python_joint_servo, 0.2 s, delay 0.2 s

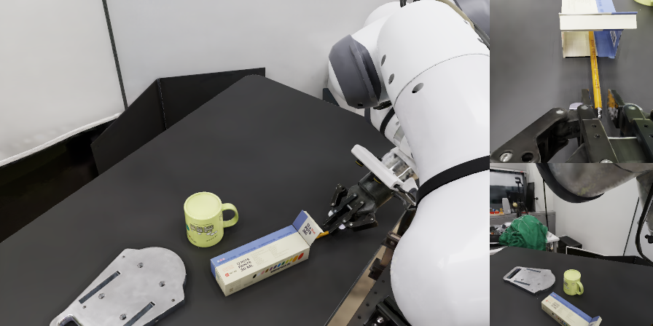R joints -41 72 -28 -92 68 92 8, 320 -334 23, 36 76 -54, 90 -44 -1, 23. Camera 58 344 851, 45 -59 -67, -80 -60 0
arm.servo_j([-0.709, 1.252, -0.487, -1.605, 1.183, 1.610, 0.138])
arm.gripper.move(0.023)

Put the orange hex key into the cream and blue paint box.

arm.servo_j([-0.718, 1.287, -0.477, -1.573, 1.202, 1.636, 0.137])
arm.gripper.move(0.024)
